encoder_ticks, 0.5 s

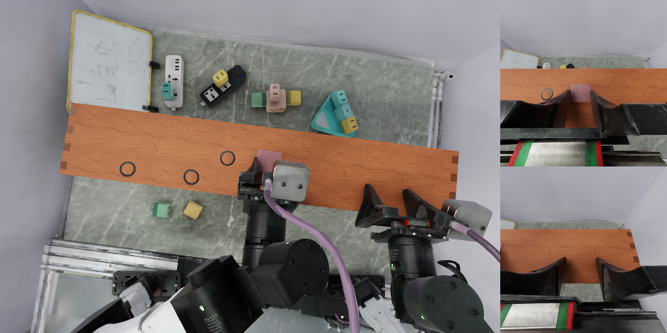R joints 30 61 83 -45 32 13, 292 -237 387, 94 -9 -34, -9 -100 0, 66. L joints -60 106 124 -50 -50 -24, 334 -28 388, 93 -9 -35, -10 -99 -2, 44. Camera 298 8 853, 7 -1 -100, 2 -100 1
2384,2747,2987,1532,2414,2200,66,1362,3254,3463,1479,1484,1777,44

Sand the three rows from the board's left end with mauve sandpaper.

2383,2757,2976,1468,2406,2198,66,1425,3171,3311,1400,1498,1845,29
